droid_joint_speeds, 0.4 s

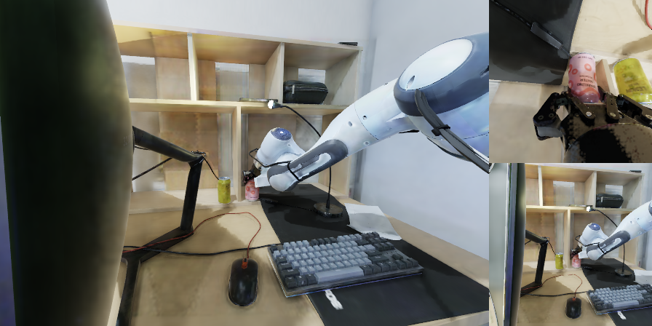R joints -6 74 32 -54 -68 164 39, 909 215 110, 72 13 -68, -18 98 1, 64. Camera 126 382 338, 97 -16 -16, -16 -99 0

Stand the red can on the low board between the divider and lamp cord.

[0.00, 0.00, 0.00, 0.00, 0.00, -0.01, 0.00, 0.18]
